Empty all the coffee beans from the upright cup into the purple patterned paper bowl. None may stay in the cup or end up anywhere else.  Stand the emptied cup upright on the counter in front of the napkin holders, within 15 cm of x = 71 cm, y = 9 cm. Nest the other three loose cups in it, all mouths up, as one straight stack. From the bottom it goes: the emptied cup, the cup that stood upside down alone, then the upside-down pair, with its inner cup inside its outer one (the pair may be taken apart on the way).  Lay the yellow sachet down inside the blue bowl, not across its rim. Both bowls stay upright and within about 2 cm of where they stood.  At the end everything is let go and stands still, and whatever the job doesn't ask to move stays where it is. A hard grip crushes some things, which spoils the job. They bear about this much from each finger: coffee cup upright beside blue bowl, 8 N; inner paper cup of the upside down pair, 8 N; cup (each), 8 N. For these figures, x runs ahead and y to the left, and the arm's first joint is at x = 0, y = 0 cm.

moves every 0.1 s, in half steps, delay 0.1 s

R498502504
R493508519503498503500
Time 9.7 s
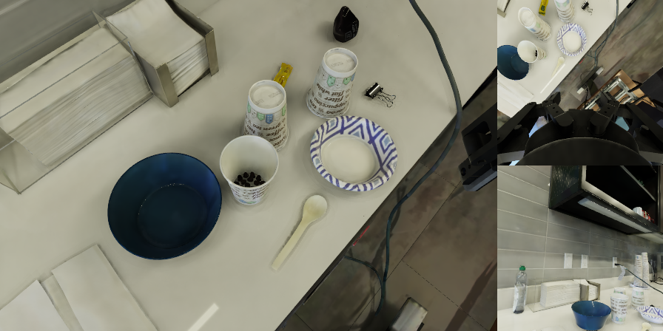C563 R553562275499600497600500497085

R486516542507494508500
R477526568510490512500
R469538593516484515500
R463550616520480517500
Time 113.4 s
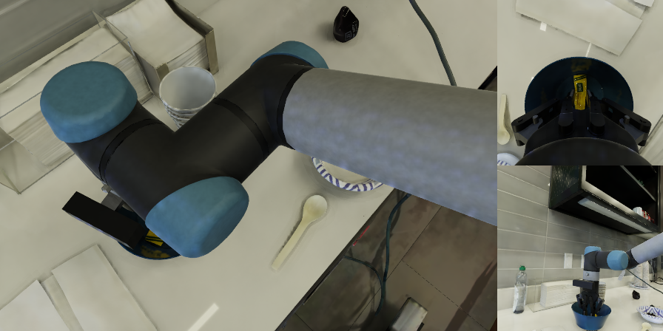C563 R462630290499600496410500544025

hold
hold
R500498500501500502520
R500498500501500502520
R500498500501500502520
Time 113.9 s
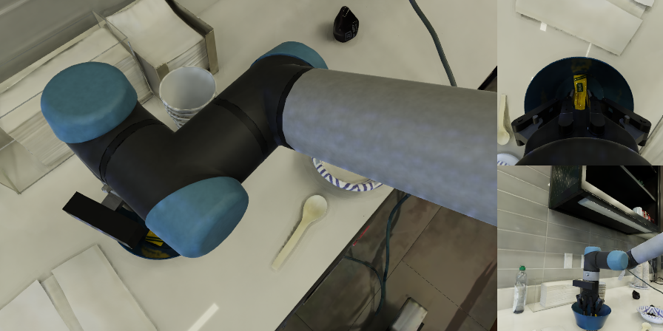C563 R462631290499600497410500544025

R500498500500500500520
R500496500500500500513
hold
hold
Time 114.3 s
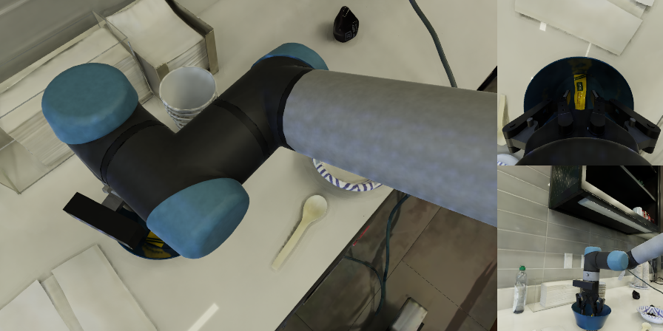C563 R462630290499600497410500544045

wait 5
R500476500
R500452500
R502414499
R503384497
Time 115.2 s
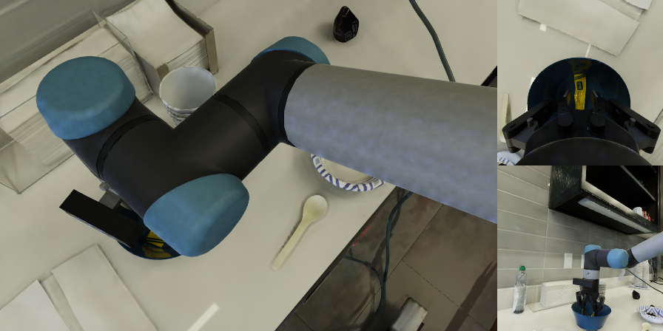C563 R462627290499600497410500544045

R512362487500500500540
R523350475500500500540
R533352461500500500540
R542356451500500500540
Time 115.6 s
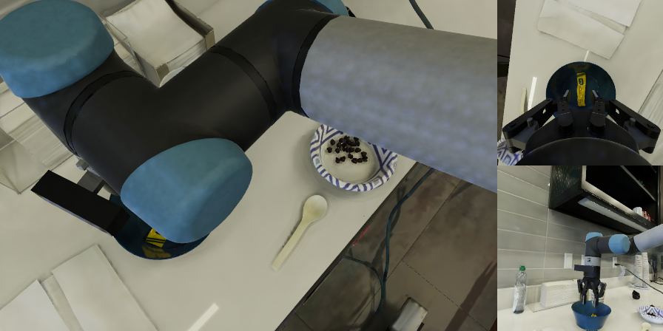C563 R464610288499600497410500544053

R539378450500500500533
R536398456500500500518
R525430468
R516458478
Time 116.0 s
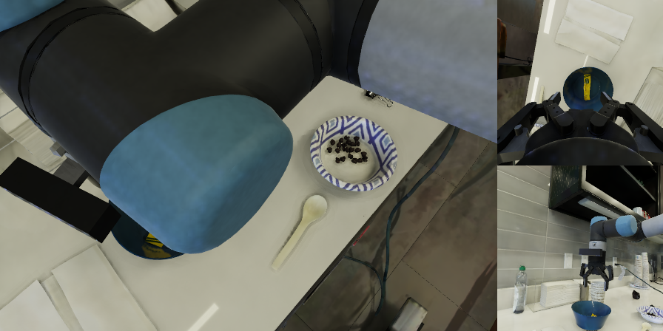C563 R469596283499600497410500544085

R508478488
R503490492
R502496496
hold
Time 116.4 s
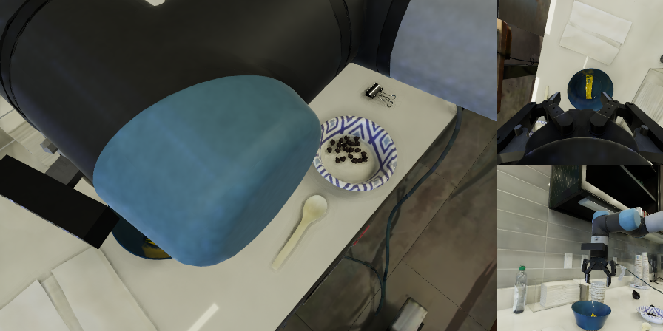C563 R470593282498600497410500544085

hold
hold
hold
hold
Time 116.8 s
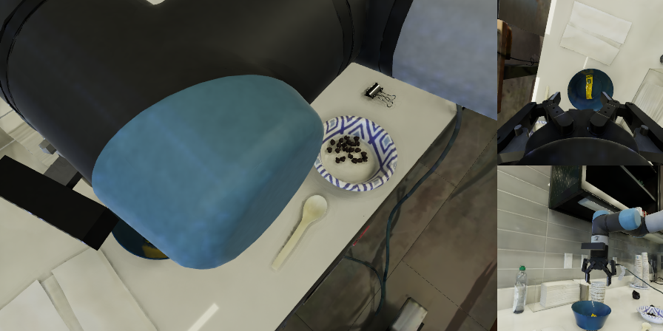C563 R470592281498600497410500544085

hold
hold
hold
hold
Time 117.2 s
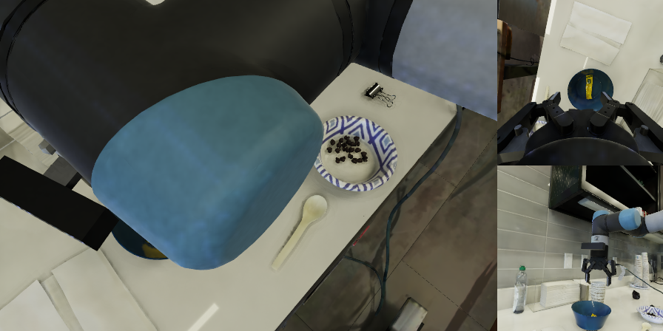C563 R470592281498600497410500544085

hold
hold
hold
hold
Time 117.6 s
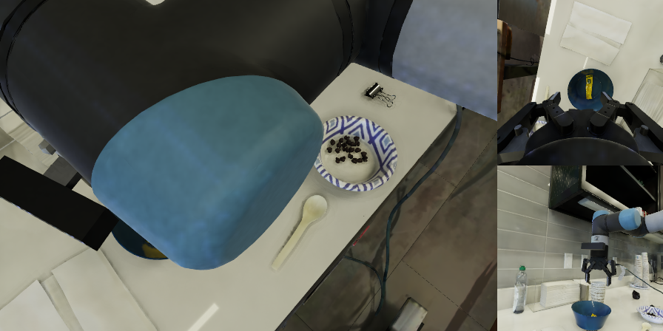C563 R470592281498600497410500544085

done
